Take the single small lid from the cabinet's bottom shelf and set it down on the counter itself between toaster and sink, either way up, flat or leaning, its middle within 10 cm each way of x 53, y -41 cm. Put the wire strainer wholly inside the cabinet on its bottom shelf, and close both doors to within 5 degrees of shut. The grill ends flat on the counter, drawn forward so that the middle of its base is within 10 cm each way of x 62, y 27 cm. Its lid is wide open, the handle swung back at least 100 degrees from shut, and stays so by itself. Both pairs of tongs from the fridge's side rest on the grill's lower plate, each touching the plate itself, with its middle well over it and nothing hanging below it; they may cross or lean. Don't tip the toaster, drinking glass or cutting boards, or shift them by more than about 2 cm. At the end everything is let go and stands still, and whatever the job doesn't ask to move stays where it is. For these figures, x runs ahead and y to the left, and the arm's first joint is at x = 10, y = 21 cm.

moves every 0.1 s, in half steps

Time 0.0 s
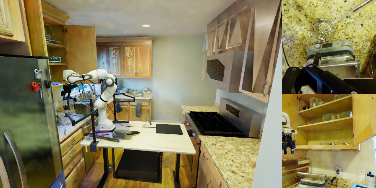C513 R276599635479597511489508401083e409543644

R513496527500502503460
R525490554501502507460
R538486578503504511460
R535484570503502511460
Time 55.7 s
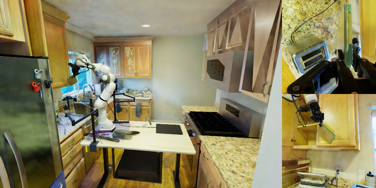C513 R270539705451584523423446533013e403540655

R522532568494500486490
R523536578494500486490
R519532562496498487490
R519534565494498489490
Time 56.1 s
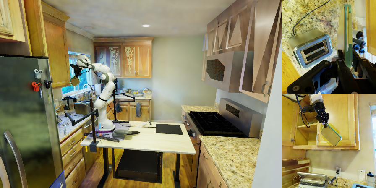C513 R272543717455586524422449536013e400539656

R519536568494498489490
R521538578494500489490
R517532562494498491490
R514534562494498491490
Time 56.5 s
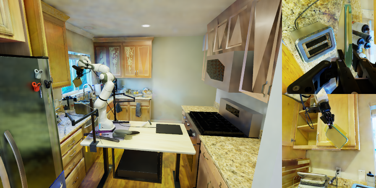C513 R274547728459588524421452538013e397538658

R511536565496498493490
R511540576496498493490
R508534562496496496490
R508536565496496496490
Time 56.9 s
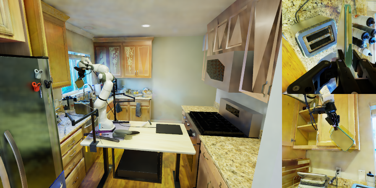C513 R276552739462589525420455540013e394538659

R508538568496498496490
R508544576496498496490
R505536562494498497490
R505540562494496497490
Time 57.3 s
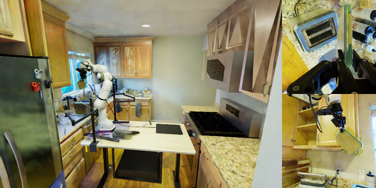C513 R278557749464590525420456541013e390537661

R507542567494496497490
R508548576497498497490
R507540561
R507542561
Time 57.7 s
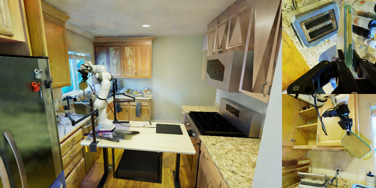C513 R280563760466590526420457542013e386537662

R507546564
R509552572496498499490
R508544559
R507546561
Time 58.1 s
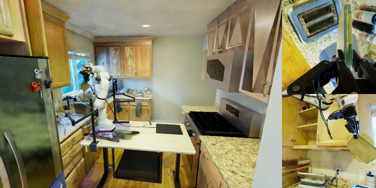C513 R281569770466590526420458544013e381536664

R507548564
R509554572497496500490
R509546558
R509550558499498501490
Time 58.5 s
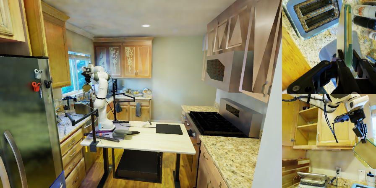C513 R283576779466590526421458544013e376536666

R509552561
R511560568
R511552557
R511556557500498503490
